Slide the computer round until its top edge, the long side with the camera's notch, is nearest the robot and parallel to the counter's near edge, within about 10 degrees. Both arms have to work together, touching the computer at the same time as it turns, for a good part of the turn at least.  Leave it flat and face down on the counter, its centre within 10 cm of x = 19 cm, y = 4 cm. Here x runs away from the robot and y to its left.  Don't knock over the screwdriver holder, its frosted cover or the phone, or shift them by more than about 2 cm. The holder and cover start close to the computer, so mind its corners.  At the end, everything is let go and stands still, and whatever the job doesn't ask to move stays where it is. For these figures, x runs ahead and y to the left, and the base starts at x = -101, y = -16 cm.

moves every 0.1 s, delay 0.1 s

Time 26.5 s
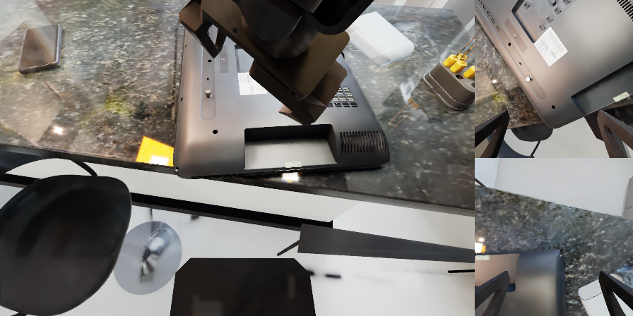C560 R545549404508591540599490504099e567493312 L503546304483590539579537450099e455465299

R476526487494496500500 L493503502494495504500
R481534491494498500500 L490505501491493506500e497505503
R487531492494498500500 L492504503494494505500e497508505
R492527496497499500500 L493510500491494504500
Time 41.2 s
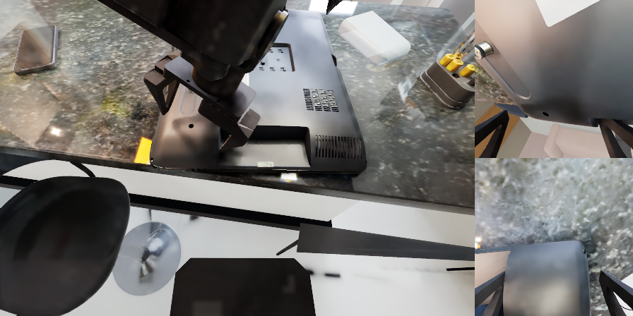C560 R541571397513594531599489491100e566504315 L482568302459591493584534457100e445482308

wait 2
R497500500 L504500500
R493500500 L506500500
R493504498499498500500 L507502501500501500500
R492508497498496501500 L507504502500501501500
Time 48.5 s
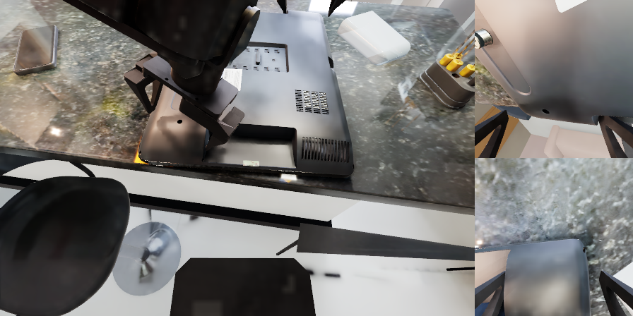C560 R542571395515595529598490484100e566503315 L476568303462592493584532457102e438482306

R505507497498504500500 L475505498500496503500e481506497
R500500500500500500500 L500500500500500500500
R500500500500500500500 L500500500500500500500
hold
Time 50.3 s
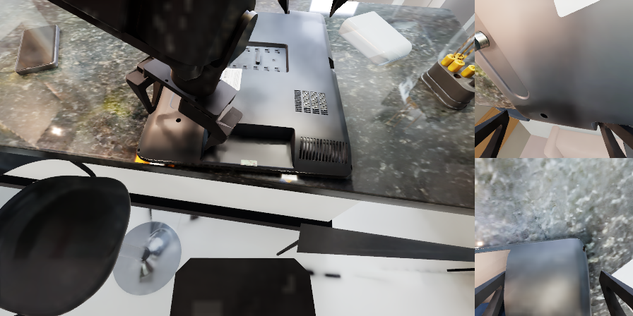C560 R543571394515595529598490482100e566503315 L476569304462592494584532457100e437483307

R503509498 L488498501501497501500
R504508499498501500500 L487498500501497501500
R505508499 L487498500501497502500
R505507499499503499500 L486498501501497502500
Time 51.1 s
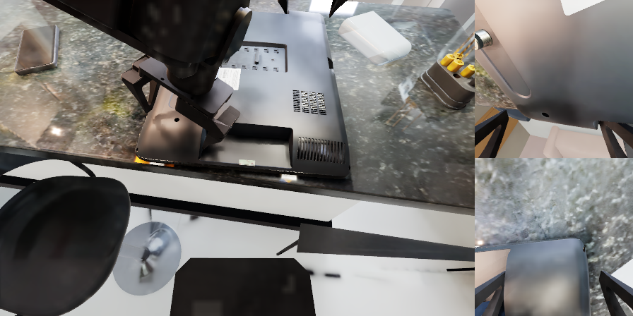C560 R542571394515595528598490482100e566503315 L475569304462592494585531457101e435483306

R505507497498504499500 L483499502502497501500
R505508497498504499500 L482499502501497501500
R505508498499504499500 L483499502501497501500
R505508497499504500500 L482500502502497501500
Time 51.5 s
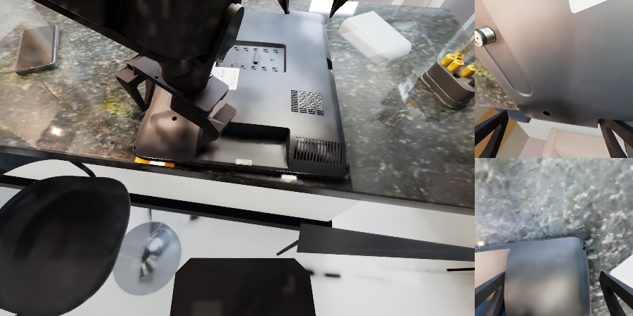C560 R542571393516595527597490479100e566503315 L474568305464593494585531458101e433483306

R506507497499504500500 L482500502502497501500
R506508497498504500500 L481500502502496502500
R506508497498503499500 L481500503501496502500
R506508497498504499500 L481500503501496502500
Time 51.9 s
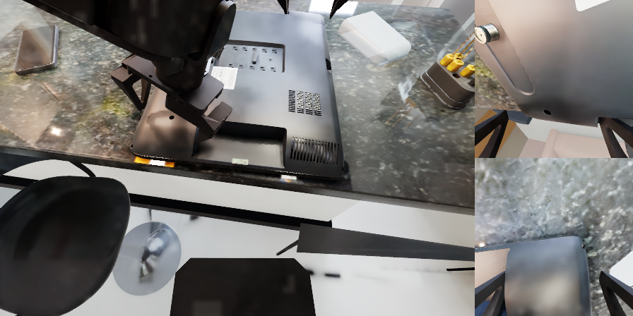C560 R542571393516595526597490477100e566503315 L472568306465593495586530458102e431483305

R506508497498504499500 L480500503502496501500
R500500500500500500500 L500500500500500500500
R500500500500500500500 L500500500500500500500
R501503499 L505500499
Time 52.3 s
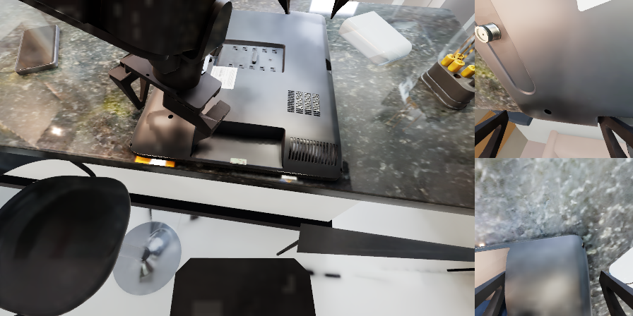C560 R543571392516595525596490475100e565503315 L472568306466594496586529458101e430482305

R501502499 L504500499
R501502499 L503501499
R501502499
R501502499
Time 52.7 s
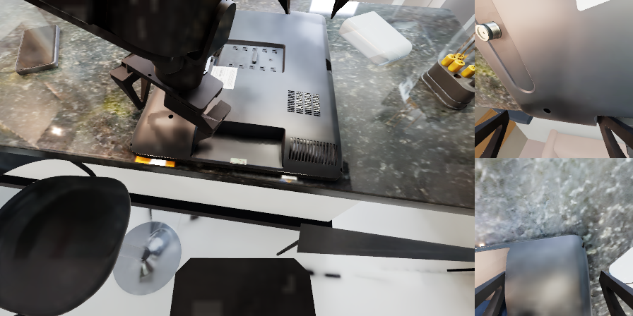C560 R543570392517595525596490475100e565503315 L472568306464593496586531458100e431482305

R498503500 L505500499
R495502500 L507500499
R494505499 L507502500
R494508499499499500500 L505505501500502499500
R493511497 L504506501
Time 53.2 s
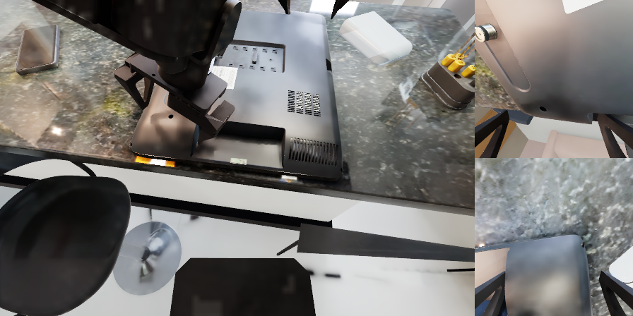C560 R543570392517595525596490474100e565503315 L473568305464593496585531458100e432482305

R495511497 L502505501
R496510497 L500505502
R496510497 L500504502
R496510497 L500503501
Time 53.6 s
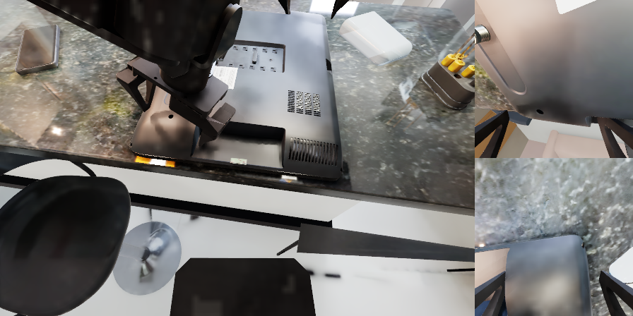C560 R543570392517595525596490475100e565503315 L474569305465593496585530457100e433483306

R496510497 L500502502
R496510497 L500502502
R496510497 L501502502
R496509497 L500502502
R496508497 L500502501
R496506498 L500502501
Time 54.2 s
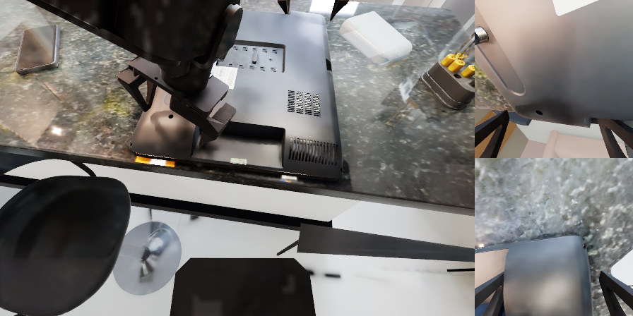C560 R543572392517595525596490475100e565504315 L474569305465594496585530457100e433483306

R497503499
R497502499
R497502499
R497502499
R498502499
R497502499
R498502499
hold
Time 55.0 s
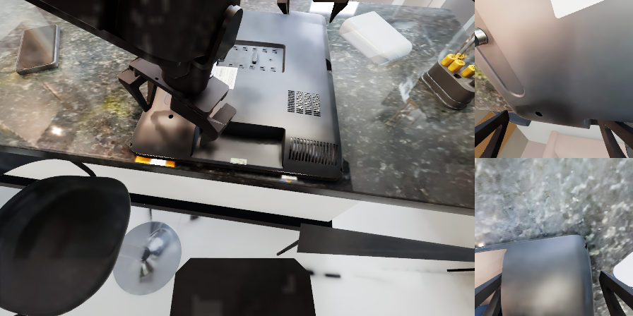C560 R543573392517595525596490475100e565504315 L474569306465594496585530457100e432484306

hold
R498500500
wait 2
R502499501 L496501501
R504498502500499501500 L491500502
R504497502 L491499502
R505497502 L495498501
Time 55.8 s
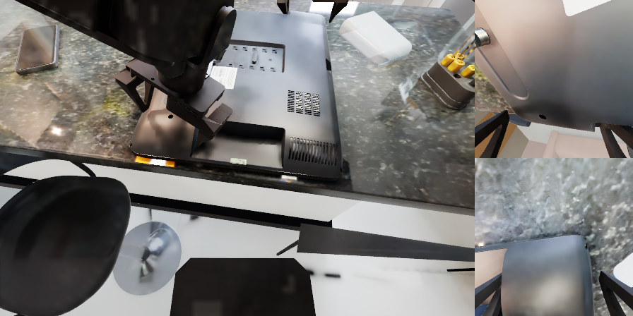C560 R543573392516596525596490476099e565504315 L472570306466594496585529457100e431484305

R506495502500501500500 L495497500501499502500
R507494502 L493495500
R508493504501502499500 L492494501501498502500
R510492505 L490493501501497502500
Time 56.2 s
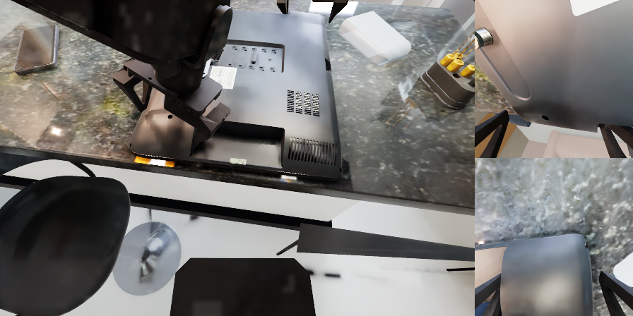C560 R542573392516596524597490477099e565504315 L472570306466594496585529457100e430484305

R510491505502502499500 L490492501502497502500
R511491505502503499500 L489492501502497502500
R511492505502503499500 L488492501502497502500
R512492505501503499500 L488493501501497501500
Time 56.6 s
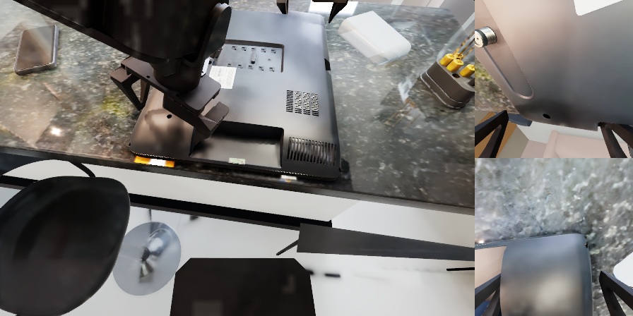C560 R542573391515596523597490477099e565504315 L471569306465594496585530457101e430483305

R512492504501503499500 L488494501501497501500
R512492504502504498500 L488494502502497501500
R512492504502505498500 L487494502502497501500
R512492503502504499500 L486495503503497501500
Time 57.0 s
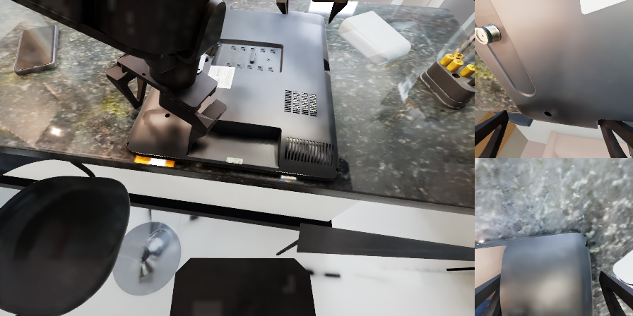C560 R542573391516596522596490476100e565504315 L470568307466594496586529458101e428482304

R512493503502504499500 L486495503503497501500
R512493503501504499500 L486496503503498501500
R513493503501505499500 L485496503503497501500
R513493503501505499500 L484496503503497501500
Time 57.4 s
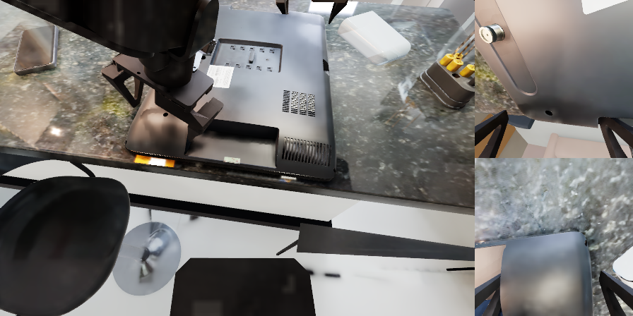C560 R542572390516596522596490474100e565504315 L469568307468595498586528457101e426482303

R513492503502505499500 L484496504502497501500
R513492503502505499500 L484496504502496502500
R513493503501505499500 L483496504503496502500
R513493503501505499500 L484497504503496502500
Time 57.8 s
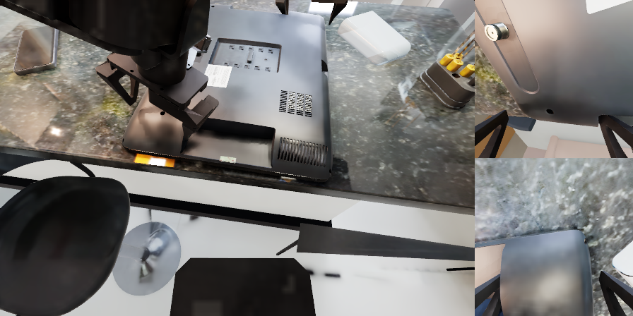C560 R542572390517596521595490471100e565504315 L468568308469595499586528457102e424482302

R513493503501505499500 L483497504503496501500
R513493504502505499500 L483498504503496501500
R513493504502505499500 L482498505503496501500
R514492504502505499500 L482498505502496502500
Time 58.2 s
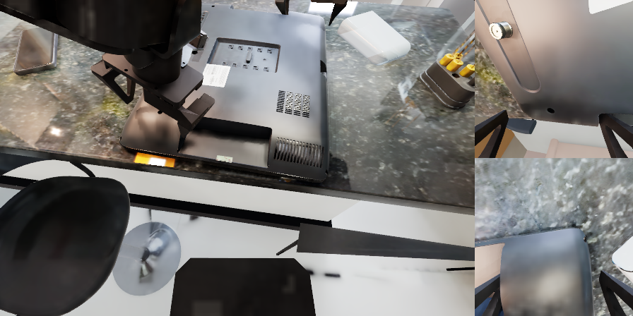C560 R542572389517597520594490469100e564504315 L467568309470596501586527457102e422482301

R514492503502505499500 L482498505502495502500
R514492503501505499500 L482498505503495502500
R513493503501505499500 L482498505503495502500
R514493503502505499500 L482498506503495501500
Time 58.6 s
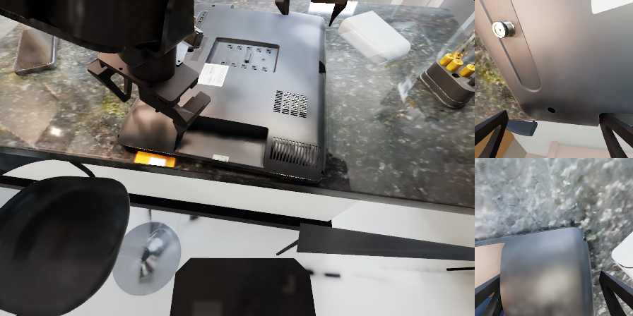C560 R542572388517597519594490467100e564504315 L465567310471596502586527457102e420481300

R514493503502505499500 L481498506503495501500
R500500500500500500500 L500500500500500500500
R500500500500500500500 L500500500
R502498501 L505500498
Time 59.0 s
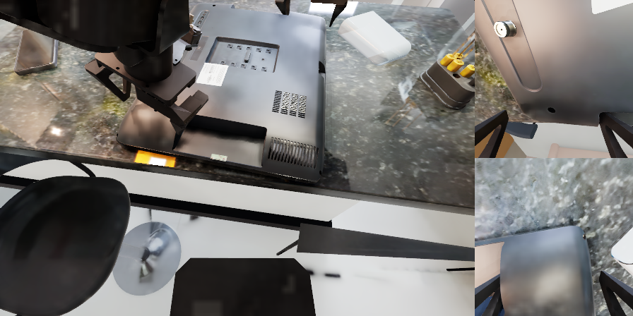C560 R542572388518597518593490464100e564503315 L465567310473596503586526456101e418481299

R502498502 L504499498
R502498502 L503499499
R502498502 L502500499
R501498502 L502500499
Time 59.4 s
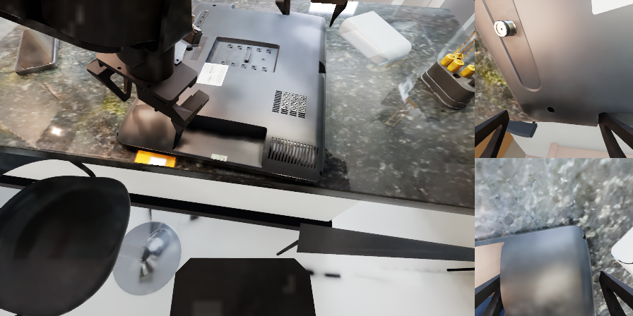C560 R542572388518597518593490464100e564503315 L465567310472596503586527457100e419481300

R499498502 L504500498
R497498502 L507500498
R499498507502499499500 L505503497500501501500
R500498511503498499500 L502507496499501503500
R503498507 L498506497
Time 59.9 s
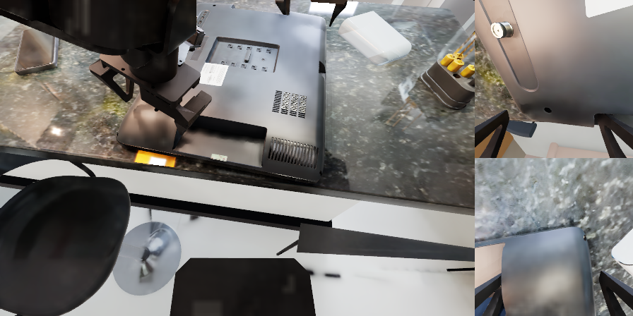C560 R542572388518597518593490464100e564503315 L466567310471596504586528458100e421482300

R505498503 L495503499
R505498502 L495500500
R504498502 L496499501501499500500
R506497503502501499500 L496498502501498500500
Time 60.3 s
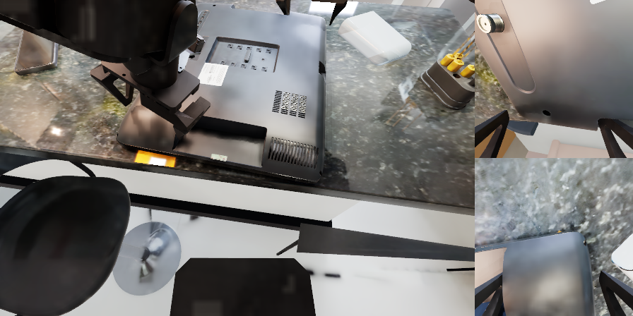C560 R542572389517596520593490465099e563504315 L465569309469595502585529457100e421482301

R508496504 L495496502
R509496504502501499500 L493495503501497500500
R510495505502502499500 L491493504502496501500
R511495505502502499500 L490493504503495501500
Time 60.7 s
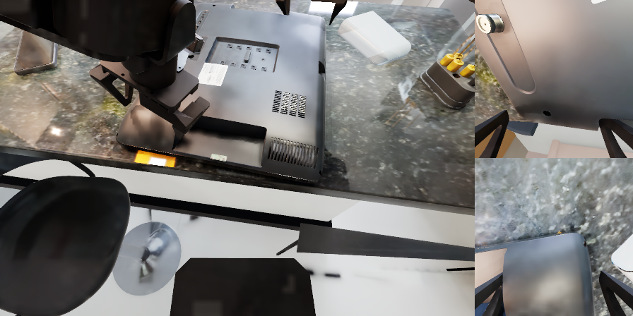C560 R542572390518596520593490465099e563504315 L465569309470595502586528456100e421482301

R512495505502503498500 L489492505503495501500
R512494505502503498500 L489492505503495501500
R513494505502503498500 L488492506503495501500
R513494505502503499500 L488493506503496500500
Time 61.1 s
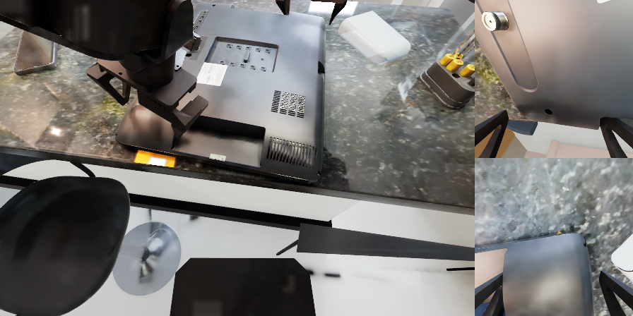C560 R542572390518596520593490465099e563504315 L464569309469595502586528458101e420482300

R513495504502503499500 L488493506503496500500
R513495504501503499500 L487494507503496500500
R513495503501503499500 L487494507503496500500
R514495503502504498500 L486494508503496501500
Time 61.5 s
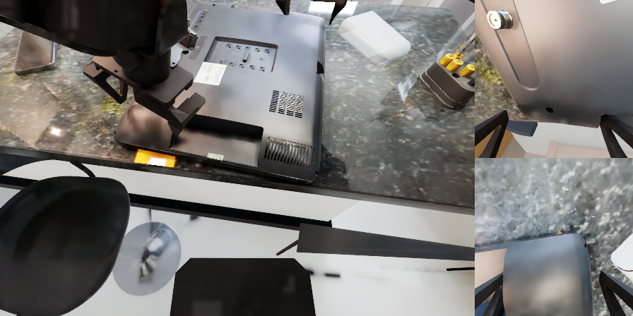C560 R542572390518596520593490465100e563504315 L463568310471596502587527458101e418482299

R514495503502504498500 L485494509503496501500
R514496502501503499500 L484495509504496501500
R514496502501503499500 L484495509504495500500
R514496502501504499500 L484496509503495500500
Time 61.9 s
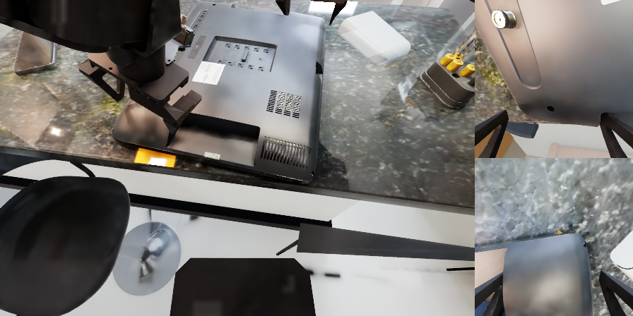C560 R542572389518596520593490464100e563504315 L462568311472596503586527457101e416481298

R500500500500500500500 L500500500500500500500
R500500500 L500500500
hold
R502499501
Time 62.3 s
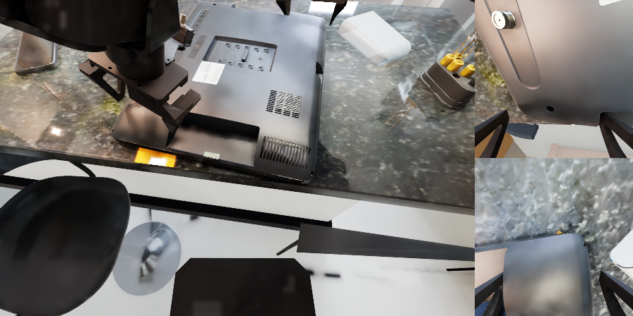C560 R542572389518596520593490463100e563504315 L462568311473596503586526457100e416481298

R502499501
R503500501 L498500501
R503500501 L497501501499500502500
R507499502500501499500 L493500502500498502500
R511497503501502499500 L489498503501496502500
R514497504501503499500 L487498503501495502500
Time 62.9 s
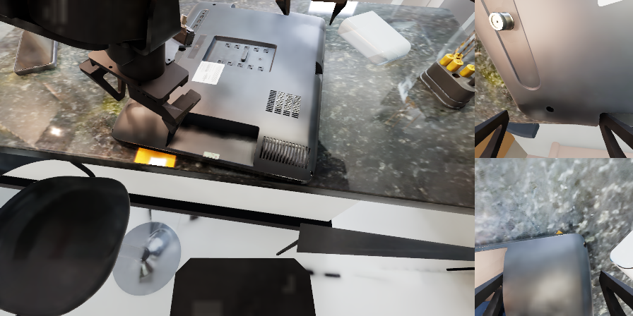C560 R542572389518596520593490464100e563504315 L462568311472596502586526456100e416481298

R516496505502504498500 L485497504502494502500
R518496505502504498500 L484497505502494502500
R519496504501505498500 L482496506502494502500
R519497503501505498500 L482497507502495501500
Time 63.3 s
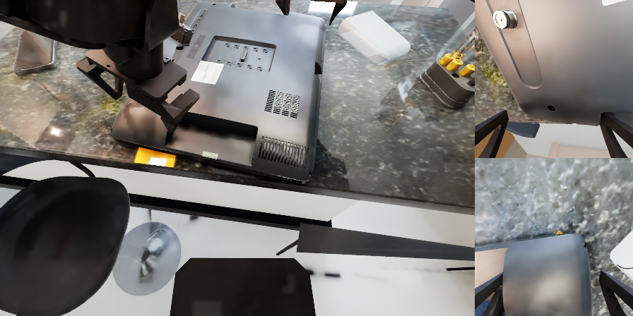C560 R542572389518596520593490464100e563504315 L461568311472596502586527457102e416480297

R500500500500500500500 L500500500500500500500
R500500500 L500500500
R502499501
R503498501
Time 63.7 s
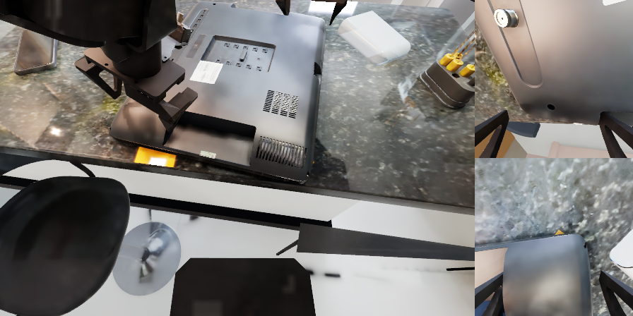C560 R542572389518597519593490464100e563504315 L461567311471596502586527457100e416480297

R503499501
R503500501 L499502501500501499500
R503501501501501499500 L498504501
R507500503501502499500 L493502502501499500500
R512498504501503499500 L490500503502497501500
R514496505502504499500 L487499504502496501500
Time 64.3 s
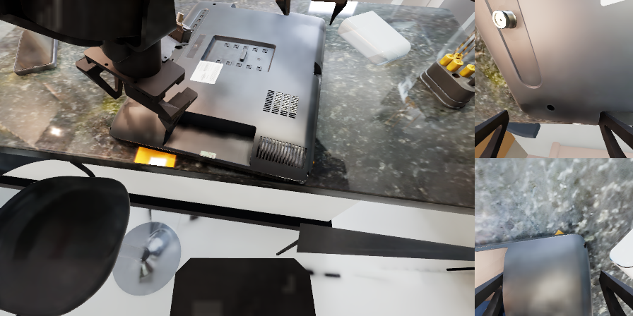C560 R542572389518596519593490464100e563504315 L461568312472596502586526456100e415480297

R517496506502504498500 L485499505502495501500
R518497505502505498500 L484499506502495501500
R520497505502505498500 L483498507503494502500
R520497504501505498500 L482498508503494501500
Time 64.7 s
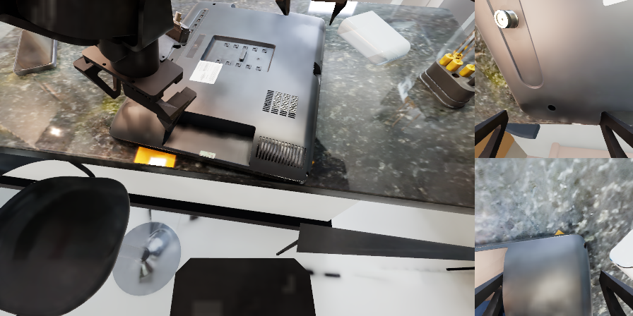C560 R542572389518596519593490464100e563504315 L460568312473596502586525456102e414480296

R520498503501505498500 L482498508502495501500e485503491
R520498504502505498500 L481498509503495501500
R520498503502505498500 L484500508502495500500
R520498503501504499500 L485500508502496500500
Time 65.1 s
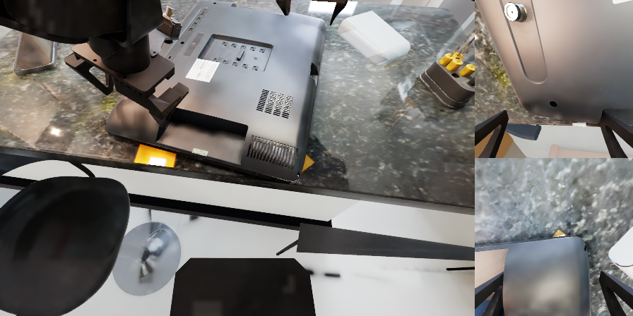C560 R542572389518596519592490463100e563503315 L457567313473596504587526457102e411481295

R520498502501504499500 L484500509502495500500
R520498502501505499500 L482500510503495500500
R520499501500505499500 L481500511503494500500
R520498502501505499500 L480499511503494501500
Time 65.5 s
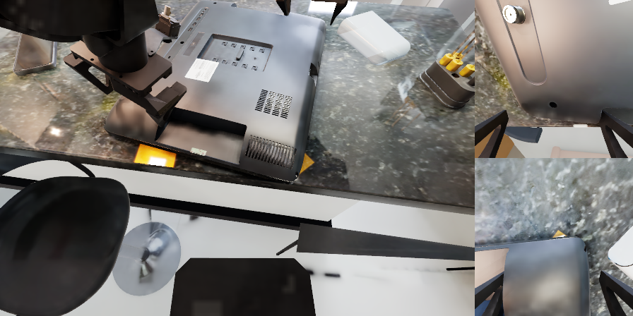C560 R542571389518596520593490464100e564503315 L457567314475597505586524456102e409481294

R520499501501505499500 L480499512503494501500
R520499501500505499500 L480499512503494501500e485505491
R520499501500505499500 L480499513503493501500e484506491
R520500501501505499500 L482501511502493499500
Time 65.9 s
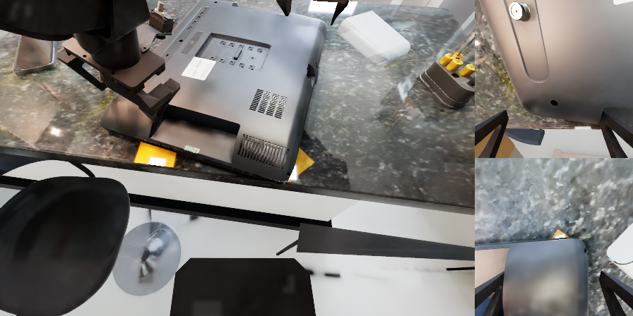C560 R543571388518596519592490463100e564503315 L454567316475597506586525456102e406482292

R520500501500504499500 L484501511502495499500
R520500500500504499500 L482501512503494500500
R520500500500505499500 L481500512503493500500
R520500500500505499500 L480500513503494500500
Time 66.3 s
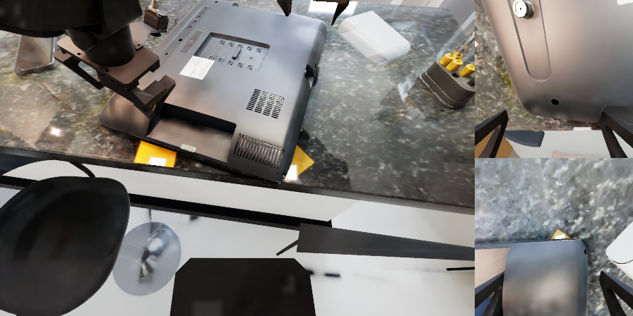C560 R543571388518596519593490464100e565503315 L453567316477597506587523456102e404483290

R520500500500505499500 L479500514503493500500
R520501500500505499500 L478500515504492501500
R500500500500500500500 L500500500500500500500
R500500500 L500500500
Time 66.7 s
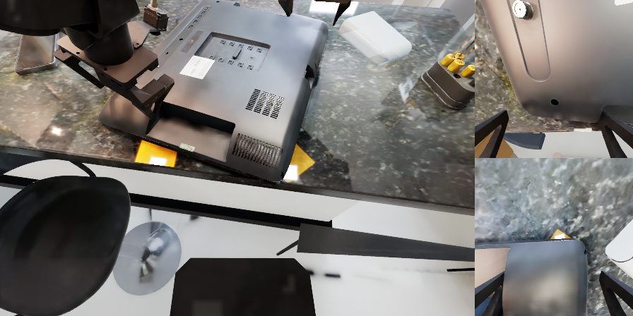C560 R544571387518596519592490463100e566503315 L453567317479598507586522454101e403483290

L504500498
R502500500 L503500499
R502500500 L502500499
R502500500
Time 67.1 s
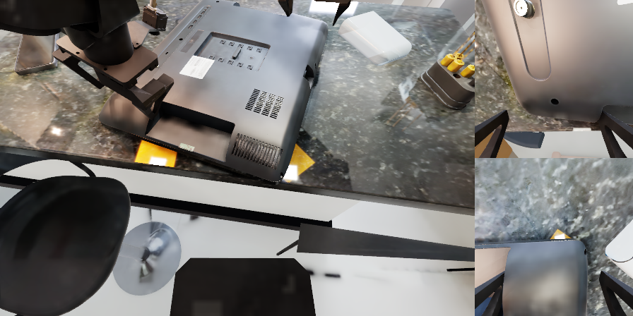C560 R543571387518596519592490463100e566503315 L453567317479597507587522455100e403483290

R502500500 L502500499
R498500502 L506500497
R494500504 L510500496
R493503503499501500500 L508507496500502501500
R494506502 L504515495498503501500
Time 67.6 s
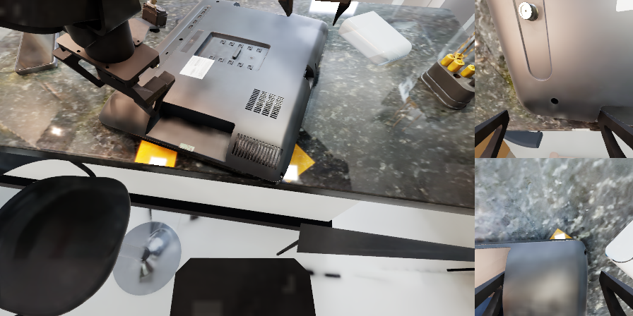C560 R543571387518597519592490463100e566503315 L453566317478597507588523457100e404483290

R496505501 L500514495497502501500
R498505498 L496507497
R500505497 L496502500
R501505497 L495502502
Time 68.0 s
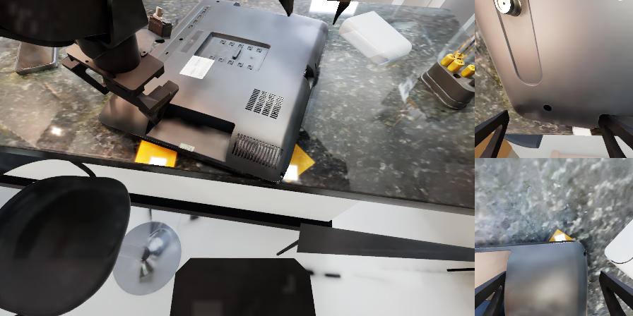C560 R544571388519596519592490462100e565503315 L454569316477597506587523456100e405484292

R506503498499501501500 L492500504501499500500
R509502499 L491498506502497500500e491505495
R512501500499503500500 L490497506502496501500e491504495
R514500501499504500500 L489496508503495500500
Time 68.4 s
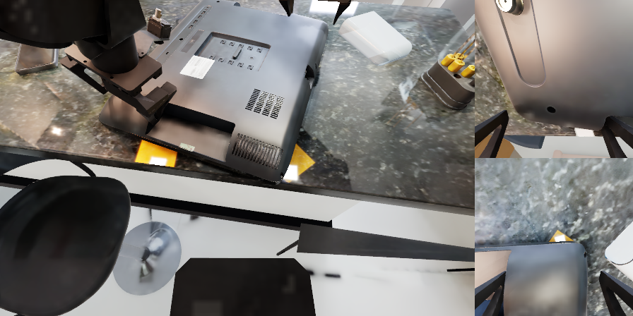C560 R544571388519596520592490463100e565503315 L453570317477597506586523454101e404485292

R515500501499504499500 L488495509503494500500
R517501502500504499500 L486495510504494500500
R518501502500505499500 L486495511504494500500
R518501502500505499500 L485495512504495500500
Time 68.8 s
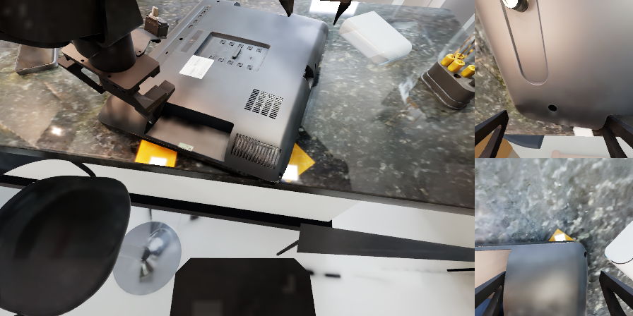C560 R544571388518597519592490463100e565503315 L452569317477597506587523456101e402486291

R518500501500505499500 L484495513504495500500
R518500501500505499500 L482495514504495500500
R518501500500504499500 L482495515505495501500
R518502500500504499500 L481496515505494501500
